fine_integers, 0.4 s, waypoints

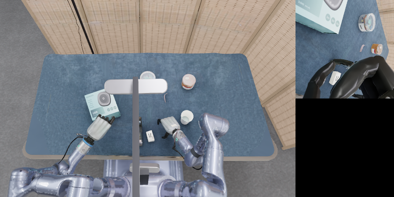R 322 -75 71, -18 54 -82, 95 32 0, 74, tips -15 80 133, -24 140 147, -31 83 98, -43 82 79, -60 84 69. L 328 201 205, 58 -42 -70, 50 -49 71, 37, tips 0 86 126, 14 117 154, 20 80 97, 33 82 79, 48 86 68. Camera 16 -7 1215, 40 2 -91, 4 -100 0
32181,-7501,7053,-15163,-21220,-4748,7369,-1503,8042,13340,-2430,13971,14679,-3114,8256,9793,-4333,8153,7914,-5959,8389,6938,32838,20149,20513,21882,9828,5024,3706,-17,8583,12567,1431,11704,15368,2041,8025,9745,3255,8150,7850,4779,8631,6767

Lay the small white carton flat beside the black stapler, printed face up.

32657,-9300,7676,-15146,-21217,-4683,8083,-1501,8049,13334,-2438,13915,14681,-3114,8256,9793,-4333,8153,7913,-5959,8389,6938,32838,20152,20510,21883,9830,5027,4298,-28,8630,12483,1433,11690,15364,2041,8025,9745,3255,8150,7850,4781,8630,6771
